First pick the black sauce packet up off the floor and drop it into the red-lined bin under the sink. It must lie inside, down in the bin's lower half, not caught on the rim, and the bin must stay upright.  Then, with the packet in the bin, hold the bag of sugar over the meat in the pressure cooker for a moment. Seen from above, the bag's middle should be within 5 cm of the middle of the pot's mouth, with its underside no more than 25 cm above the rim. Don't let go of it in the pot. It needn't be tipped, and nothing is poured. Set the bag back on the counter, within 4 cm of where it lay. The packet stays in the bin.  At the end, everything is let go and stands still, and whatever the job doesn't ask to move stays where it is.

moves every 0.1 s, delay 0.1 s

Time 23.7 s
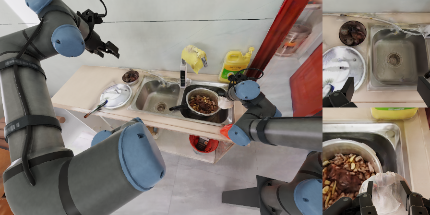C554 R578665384514580559597501476039 L425588396514588545596498473087

R429521558510491497490
R443521543508494498490
R464516525505496499490
R485508510
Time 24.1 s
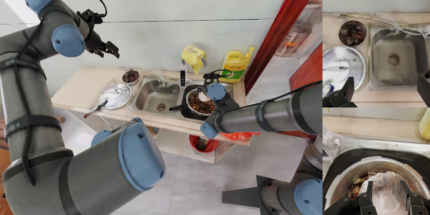C554 R553672404510572569599500486039 L425588396514588545596498473087

R497502502
hold
hold
hold
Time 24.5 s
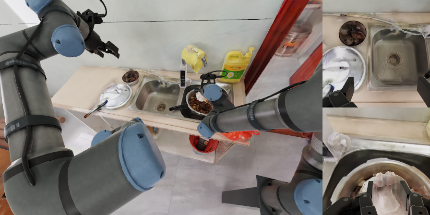C554 R551673405509571570599500487039 L425588396514588545596498473087

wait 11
R506498497
R521492486497502500490
R543485470494505501490
R563481453491508502490
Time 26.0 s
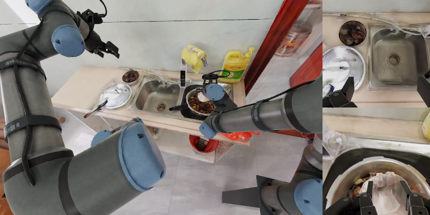C554 R556672402510572568599500486039 L425588396514588545596498473087

R576483439490509503490
R580489429489510504490
R578496425489510504490
R569503428490510503490
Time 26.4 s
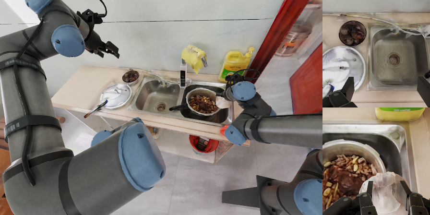C554 R583667379515581557597501474039 L425588396514588545596498473087

R554507439491508502490
R533506460495506502490
R515503482498503501490
R504501496
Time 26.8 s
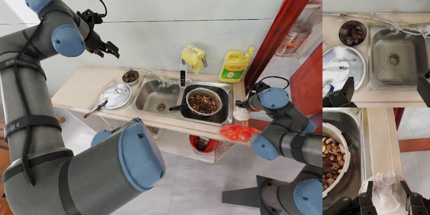C554 R601669360517587547594500465039 L425588396514588545596498473087

hold
hold
hold
hold
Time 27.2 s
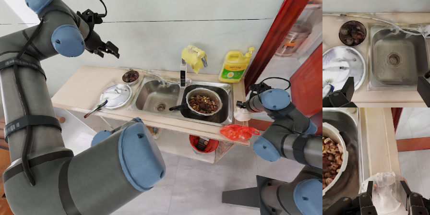C554 R601669359517587547594500465039 L425588396514588545596498473087

R499508501
R499524501
R500532499
R501521498
R500507498
